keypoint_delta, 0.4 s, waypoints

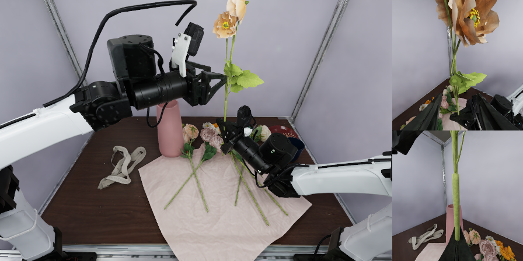R 76 347 457, -63 -28 72, 75 -1 66, 0. L 42 177 413, 84 1 54, 54 0 -84, 58. Camera 667, 0 64 77, 100 -1 0

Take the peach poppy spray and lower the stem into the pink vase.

R500492499505492503499493497 L531503518496500509498505500
